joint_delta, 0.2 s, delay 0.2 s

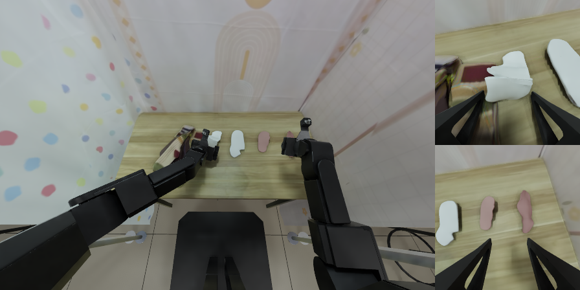R joints 2 11 -1 -104 -8 -10 68, 506 -281 125, 55 -8 -83, -14 -99 1, 61. L joints 22 -20 -64 75 42 30 -18, 567 71 21, 72 -25 -65, -32 -95 1, 83. Torso joints 20. Base. Camera 220 23 629, 50 0 -87, 1 -100 0

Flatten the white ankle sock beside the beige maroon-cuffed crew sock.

R500500500500500500500501 L510510500491500500501482
